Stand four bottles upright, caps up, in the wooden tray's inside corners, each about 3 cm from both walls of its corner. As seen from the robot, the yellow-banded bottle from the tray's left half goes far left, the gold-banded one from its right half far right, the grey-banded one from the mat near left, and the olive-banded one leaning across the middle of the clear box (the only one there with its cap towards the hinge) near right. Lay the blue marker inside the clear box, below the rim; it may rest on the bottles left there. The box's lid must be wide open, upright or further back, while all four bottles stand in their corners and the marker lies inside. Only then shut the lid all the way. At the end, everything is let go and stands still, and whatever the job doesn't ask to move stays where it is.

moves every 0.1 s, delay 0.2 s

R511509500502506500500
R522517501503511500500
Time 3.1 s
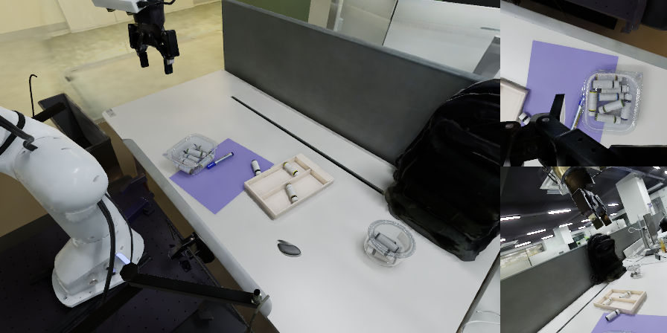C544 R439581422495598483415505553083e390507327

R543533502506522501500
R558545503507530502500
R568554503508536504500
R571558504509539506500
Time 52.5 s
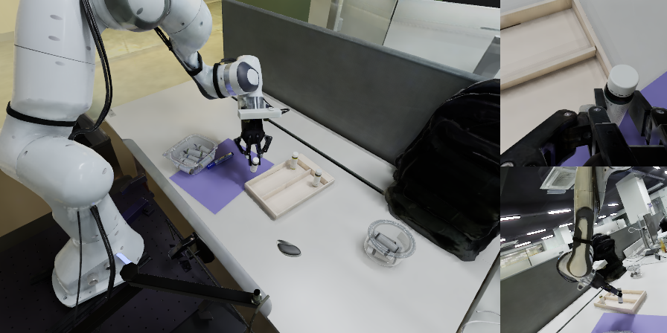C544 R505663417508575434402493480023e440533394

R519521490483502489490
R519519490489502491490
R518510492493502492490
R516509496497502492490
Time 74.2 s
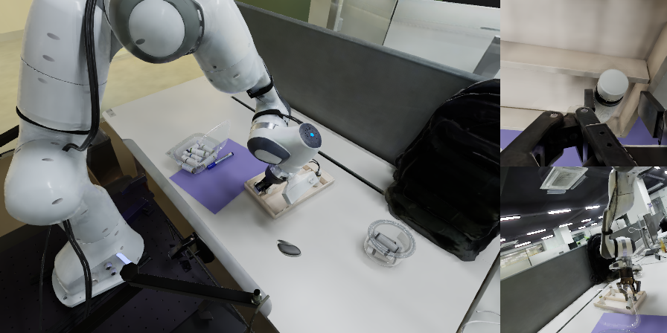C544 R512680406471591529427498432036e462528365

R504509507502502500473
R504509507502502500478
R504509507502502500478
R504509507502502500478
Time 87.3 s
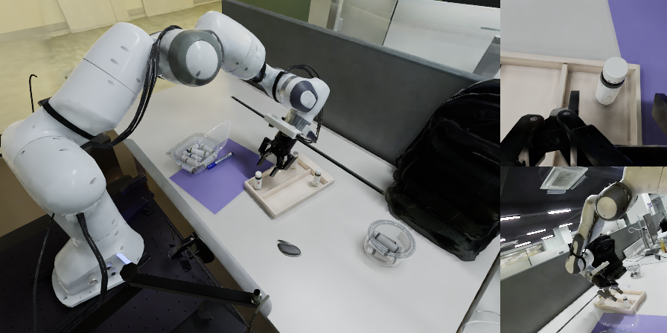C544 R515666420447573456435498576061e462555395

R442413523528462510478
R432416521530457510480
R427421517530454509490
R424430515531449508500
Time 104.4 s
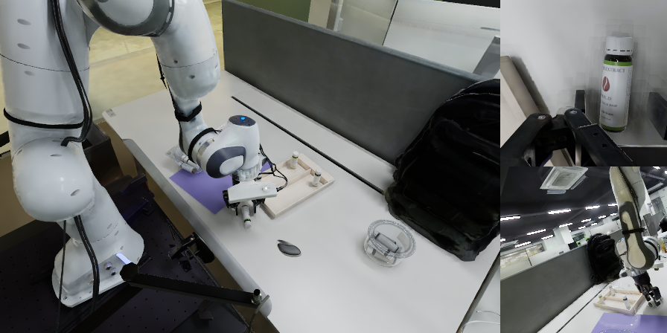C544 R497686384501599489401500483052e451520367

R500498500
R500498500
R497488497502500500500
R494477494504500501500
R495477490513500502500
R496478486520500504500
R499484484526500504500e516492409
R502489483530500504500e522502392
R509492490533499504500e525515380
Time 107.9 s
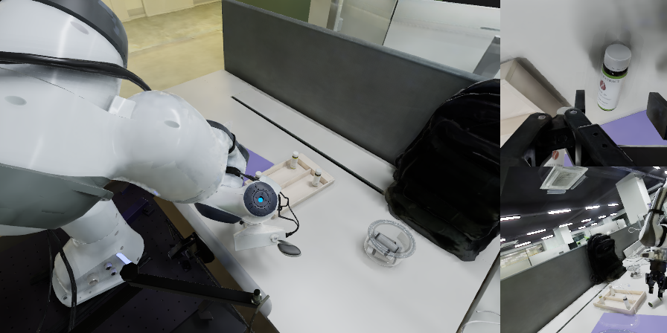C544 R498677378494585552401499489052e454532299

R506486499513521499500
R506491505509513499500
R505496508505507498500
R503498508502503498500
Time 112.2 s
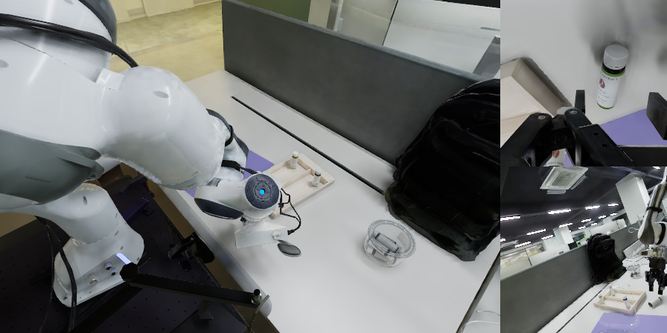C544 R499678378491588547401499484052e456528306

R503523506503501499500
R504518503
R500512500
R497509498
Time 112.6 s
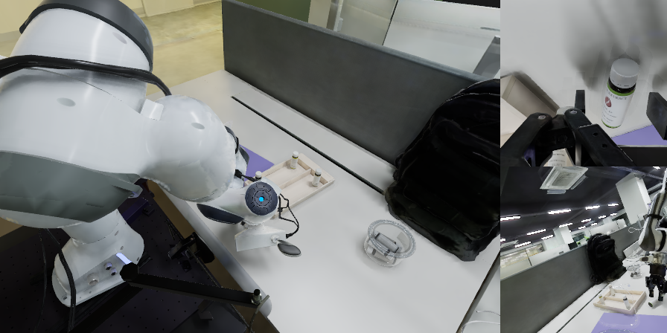C544 R499684380491587548401499485052e461534305

R497507498
R497506498
R497506498
R497506498
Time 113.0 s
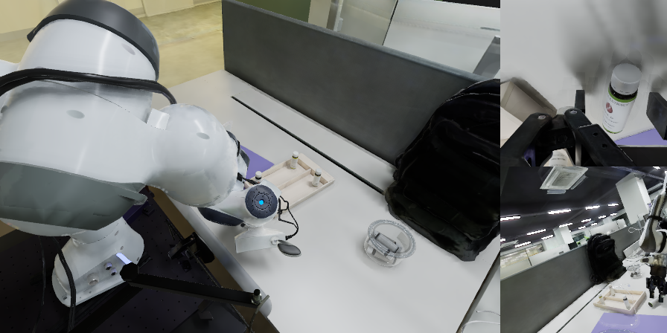C544 R499685380491587549401498486052e462535305

R497506499
R497506499
R497505499
R498504500
R499502500
hold
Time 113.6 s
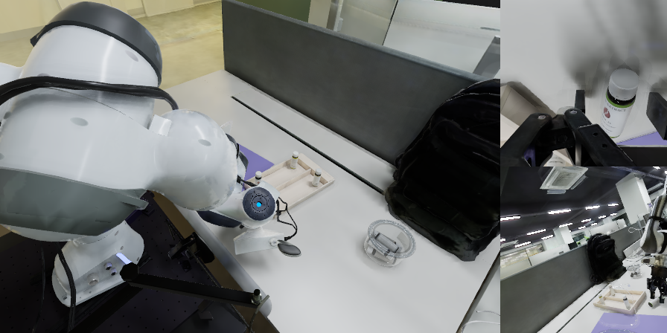C544 R498687379492587549401500485052e463536304

hold
R501498499
R501498499
hold
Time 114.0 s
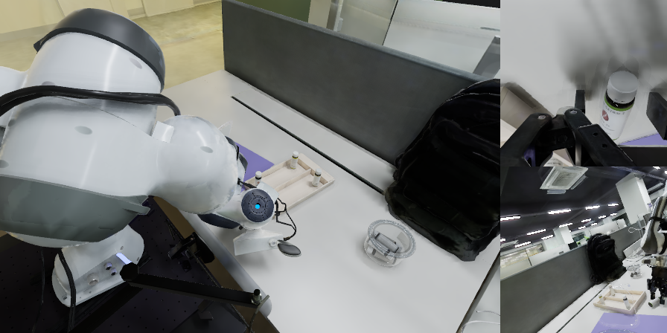C544 R498687379493587550401500485052e463537303

hold
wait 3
R500499501500500500460
R500499501500500500460
R500499500500500500460
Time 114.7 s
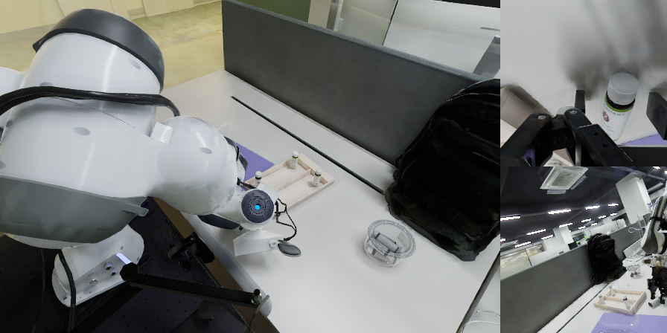C544 R498687379493587550401500485050e463537303

R500499500500500500460
R500499500500500500469
R500499499500500500477
R499500499500500501478
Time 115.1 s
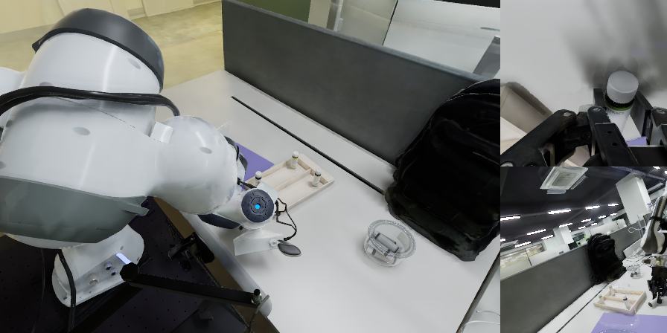C544 R499687379493586550401501485023e463537303

R499500499500500501478
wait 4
R496489499
R494478497
R506465502499511511490
R517456505497521522490
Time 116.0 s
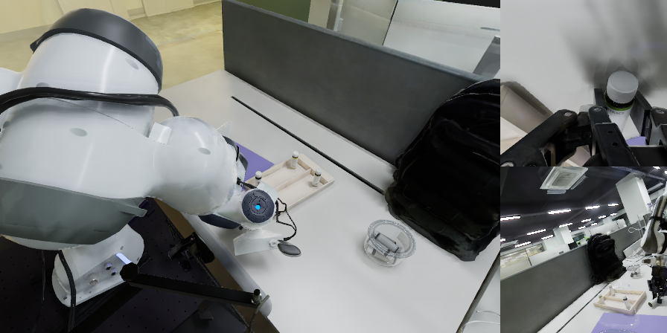C544 R498685380492586551401500484022e461535303

R524460507494534536490
R529466510491541544490
R530472513487546549490
R531477515484547551490
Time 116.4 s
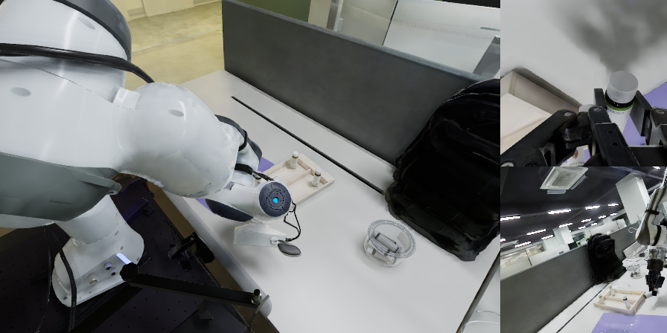C544 R501674381480582553405470510022e458529307

R531480516481546553490
R531482516479546553490
R532483516476545553490
R532484517474544554490
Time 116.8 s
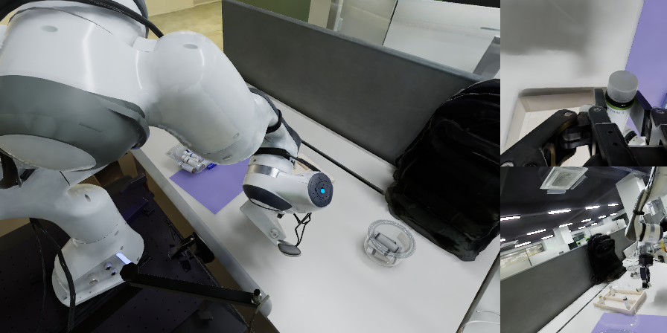C544 R508667384461576552446435554022e462527318

R532486519471542554490
R533489521469541554490
R533493521466538554490
R533496521463536555490
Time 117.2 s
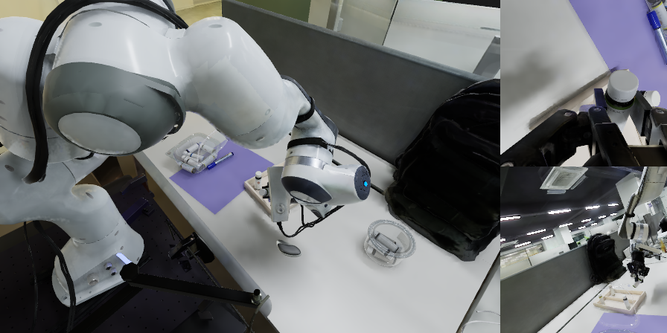C544 R515659387445567550509445583022e469532326

R529515519469529545490e544561528
R525533517476522535490e541564526
R518540514486514522490
R512539512492508513490
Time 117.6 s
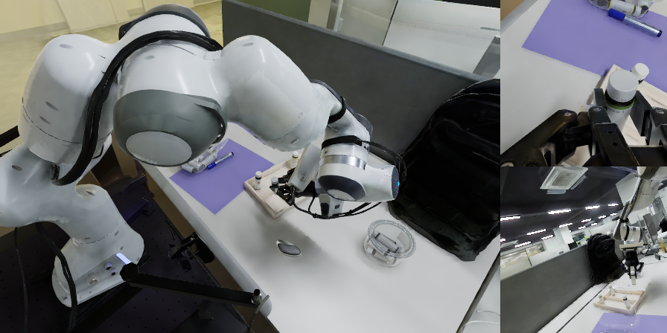C544 R521657390432555549551488585022e478542331

R507530509496505508490
R503520506498504505490
R502512505499503503490
R502508505499503503490
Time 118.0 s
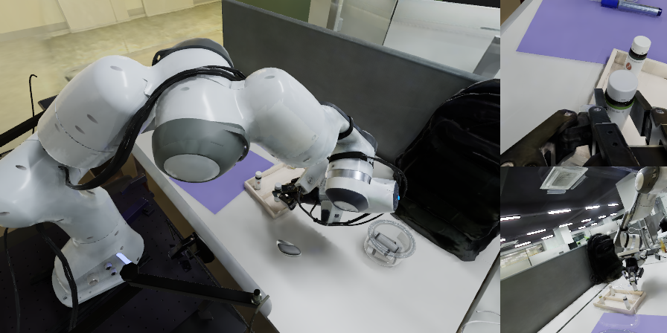C544 R522666391429551549556498583022e483551334

R503507506499503502490
R503507506499502502490
R503507506499502502490
R503507506499502502490
R502507506499502502490
R501506505
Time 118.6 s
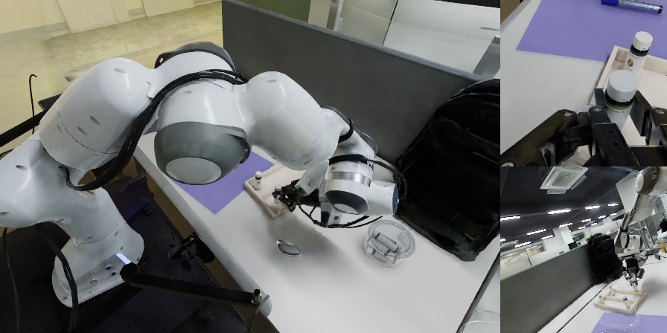C544 R523666391429551549557498582022e483552334

R501504503
R501502501
hold
R501498499
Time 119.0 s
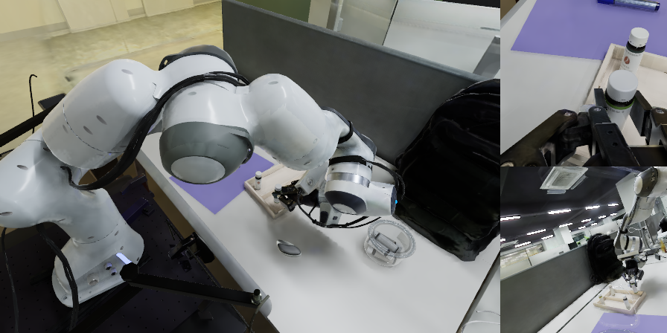C544 R523668393429550550557500582022e484554335

R500498499
hold
hold
hold
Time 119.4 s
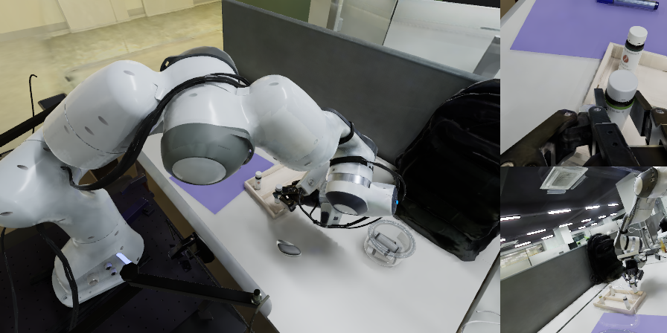C544 R523668392429550550558500582022e484555335

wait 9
R501506501
R504513502
R505518502
R505524502
R506525502
R507525502
R509524501
R509522501
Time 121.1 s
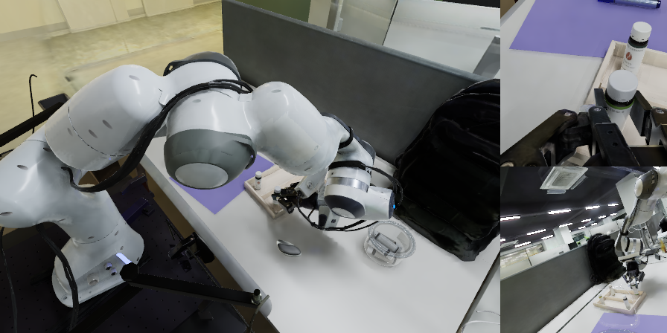C544 R522672393429548550558501581022e485557335

R507518500
R505515500
R505513500
R505512500
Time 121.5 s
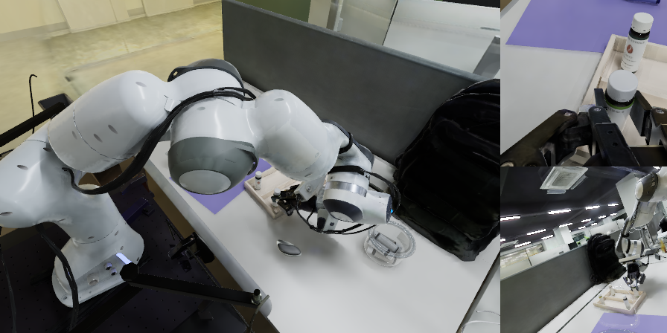C544 R522674393429548551559501581022e486559335

R505512500
R505512500
R505512500
R505512500
R504511500
R503509499
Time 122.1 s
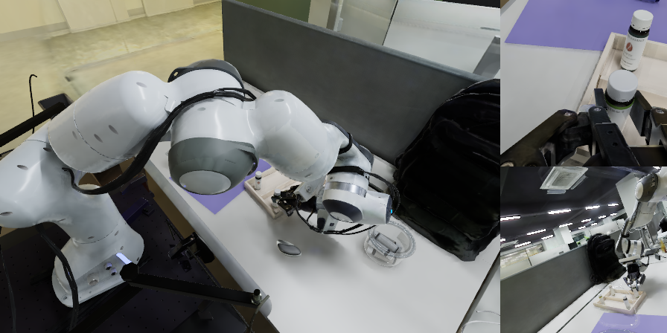C544 R523675393429549551559500581022e486559335

R502506498
R502503497
R502502497
R501502497
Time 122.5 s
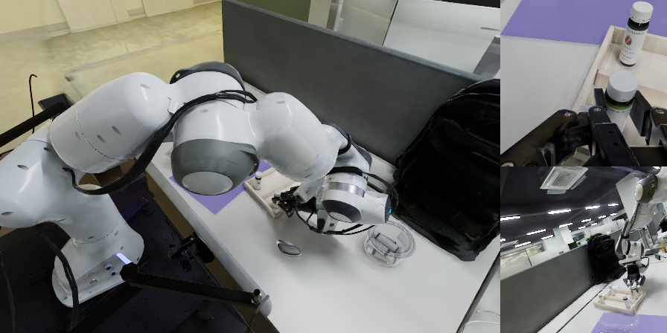C544 R523677393429550550558500581022e486560336

R500502498
R500502498
R500502498
R500502498
R500503498
R500503498500500501528
R500503498500500501528
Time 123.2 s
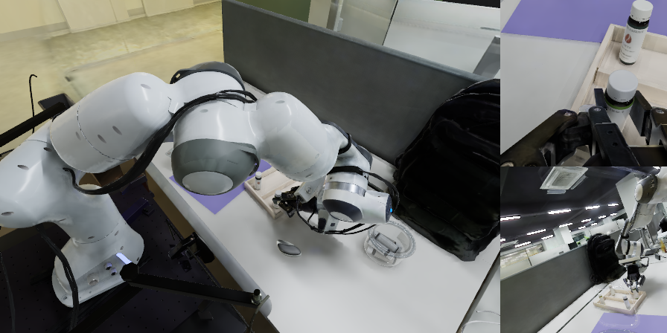C544 R523677393429550550558499582022e487561336

R500503498500500501528
R499500501500500501520
R499497503501500501512
R499494504
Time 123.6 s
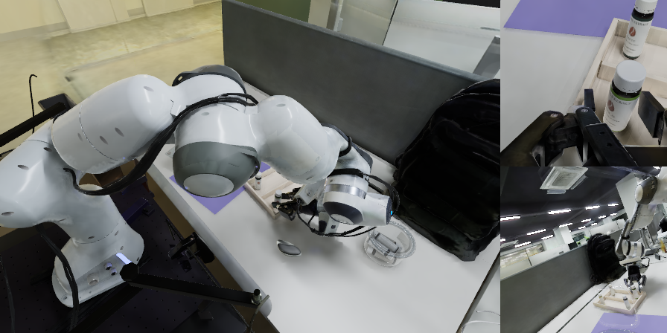C544 R524679392429550550558500582047e487562336

R499493503
R498494502
R498494502
R498495501
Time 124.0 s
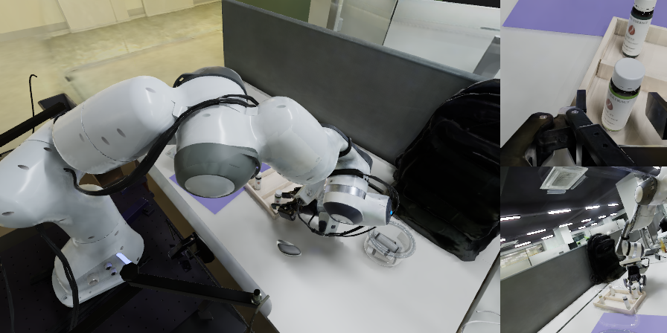C544 R524679392429550549557500582051e487562336

R499496501
R499496501
R500496501
R509487496500501500510
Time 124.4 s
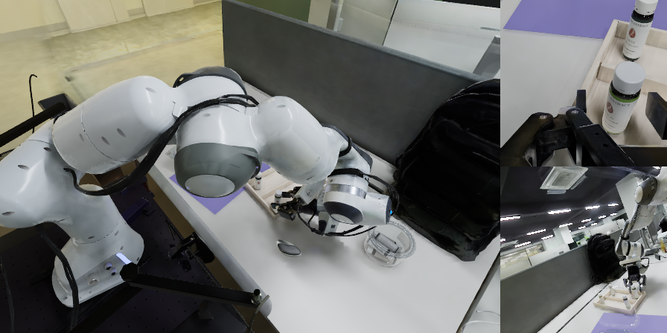C544 R523678393429550549557500582051e487562336

R518477492500501500510
R525458486500501500508
R528444482
R514442492499494491480
R498445504499487483480
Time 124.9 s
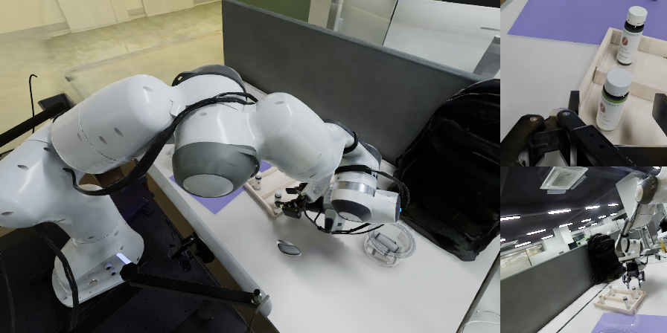C544 R529669390428549550556499583061e486559336

R477463531499479477482
R460480552498473474491
R450496565498471474500
R446505569497471475500
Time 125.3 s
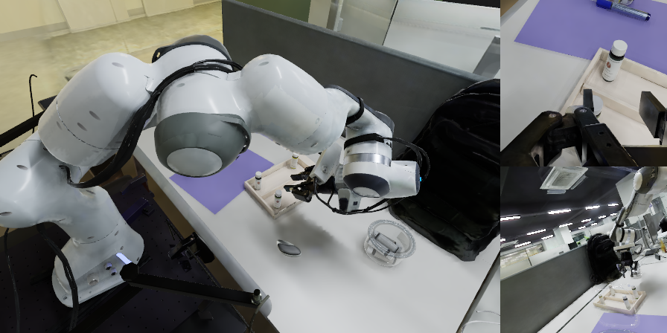C544 R529653396431560542544488589040e481547339

R448509566497471476500
R452509562498471477500
R459507563498471479500e472478546
R465505566499471480500e475487548
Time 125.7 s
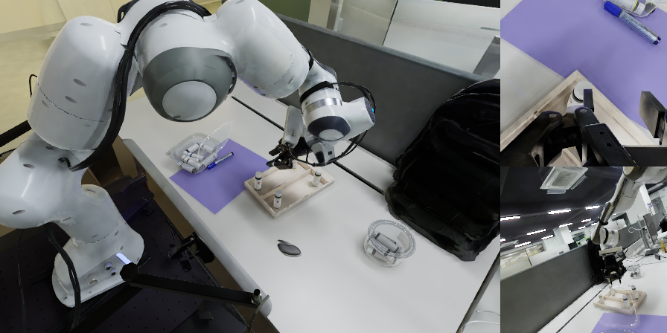C544 R514653421437574521512483598040e473536353

R468505567498470481500
R468506568498469481500
R469508569497468483500
R470510572497468484500
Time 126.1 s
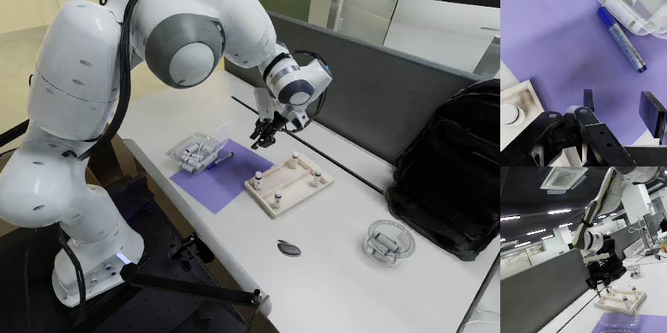C544 R500654443447585502479485597040e466533367

R477527565495468486500
R483544557494468489500
R488558531492476496500
R494566510490484503500
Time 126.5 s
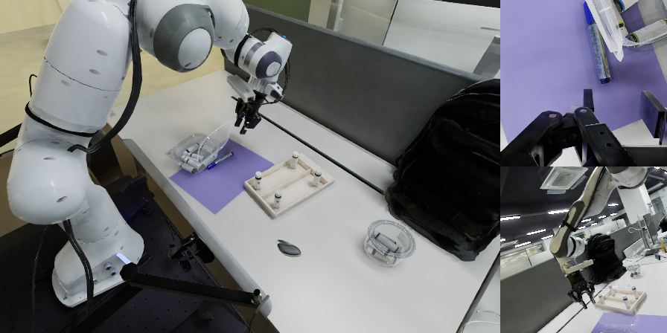C544 R488656462464591482445495583040e461538381

R498558493490492507500
R499546486492496508500
R503529490495497506500
R504515496498497503500
